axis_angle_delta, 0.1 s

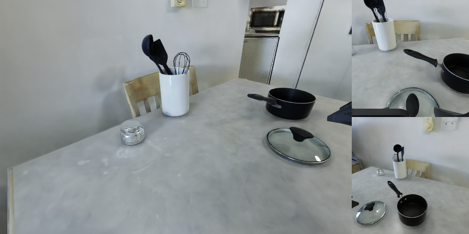R 393 -47 144, 95 -12 -28, -13 -99 -1, 74. Camera 377 489 360, 67 -56 -50, -66 -75 -4

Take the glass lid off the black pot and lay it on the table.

position: -0.5 0.1 -0.5; rotation: 0.15 0.99 0.02 1.7
